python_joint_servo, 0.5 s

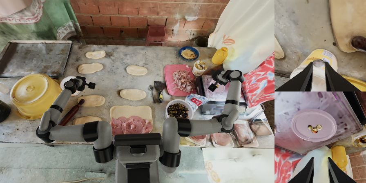R joints -34 76 -1 -75 -55 -61 -58, 455 -606 226, 33 -36 -87, 74 67 0, 20. L joints -40 79 -35 -106 -18 5 -64, 503 392 140, 31 9 -95, -93 21 -29, 18. Camera -133 16 1102, 51 -3 -86, -5 -100 1
right.servo_j([-0.585, 1.325, -0.026, -1.307, -0.966, -1.068, -1.009])
right.gripper.move(0.020)
left.servo_j([-0.695, 1.371, -0.608, -1.849, -0.317, 0.085, -1.122])
left.gripper.move(0.018)

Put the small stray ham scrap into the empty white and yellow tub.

right.gripper.move(0.022)
left.servo_j([-0.677, 1.247, -0.457, -1.659, -0.327, 0.163, -1.260])
left.gripper.move(0.015)
